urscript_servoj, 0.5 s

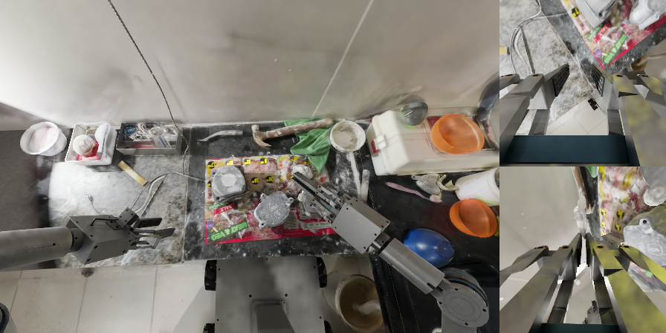R joints 100 -103 -87 -99 34 60 70, 540 -41 161, 72 58 -39, -58 18 -80, 6. L joints -112 -73 109 -125 -42 120 -12, 425 321 122, 14 -28 -95, -54 -82 16, 41. Camera 390 92 683, 34 -1 -94, -2 -100 0
servoj([1.7534, -1.8058, -1.5150, -1.7260, 0.5890, 1.0432, 1.2193]) # right
rq_move(238) # right
servoj([-1.9568, -1.2726, 1.9058, -2.1812, -0.7384, 2.0894, -0.2022]) # left
rq_move(144) # left

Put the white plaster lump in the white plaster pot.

servoj([2.0546, -1.7152, -1.3710, -1.5522, 0.4301, 1.1738, 1.5103]) # right
rq_move(255) # right
rq_move(141) # left
